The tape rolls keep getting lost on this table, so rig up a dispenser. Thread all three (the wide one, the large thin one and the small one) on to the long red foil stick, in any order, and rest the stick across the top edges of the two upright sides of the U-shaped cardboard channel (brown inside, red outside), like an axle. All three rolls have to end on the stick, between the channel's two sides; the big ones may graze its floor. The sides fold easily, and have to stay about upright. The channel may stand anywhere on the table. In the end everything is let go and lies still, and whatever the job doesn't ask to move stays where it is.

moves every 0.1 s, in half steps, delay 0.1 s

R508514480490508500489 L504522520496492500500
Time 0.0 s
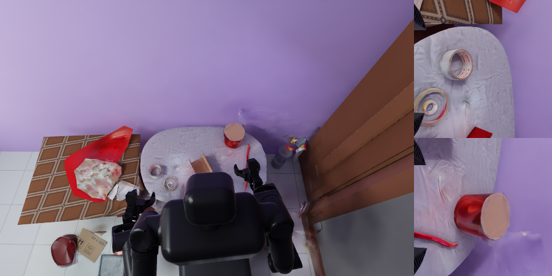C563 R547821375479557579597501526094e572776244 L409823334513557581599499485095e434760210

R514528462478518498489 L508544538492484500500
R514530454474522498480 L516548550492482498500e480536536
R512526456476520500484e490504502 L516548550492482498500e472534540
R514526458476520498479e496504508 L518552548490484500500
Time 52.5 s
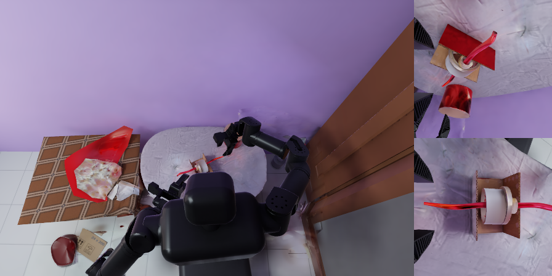C563 R516820390466593483456501590060e593738340 L467812345538561569526421555056e398760231

done
